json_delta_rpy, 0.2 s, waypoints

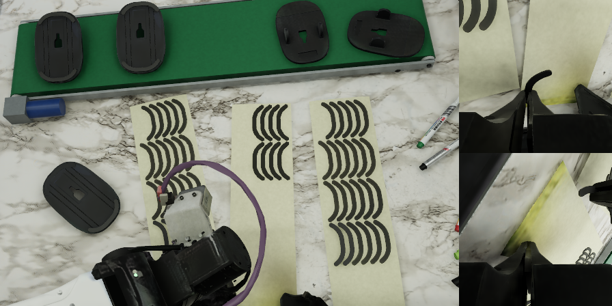R 106 -1 15, 26 62 -74, 49 58 66, 0. L 131 89 42, 39 -22 -89, 16 -94 30, 5. Camera 4 0 852, 38 10 -92, 4 -99 -9

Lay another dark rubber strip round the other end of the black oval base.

{"right": {"position": {"x": -2.4, "y": -0.7, "z": 10.1}, "rotation": {"roll": 1.5, "pitch": 0.8, "yaw": -0.1}}, "left": {"position": {"x": 0.2, "y": 0.1, "z": 18.6}, "rotation": {"roll": 0.1, "pitch": -0.4, "yaw": 0.3}, "grip": 0.00}}
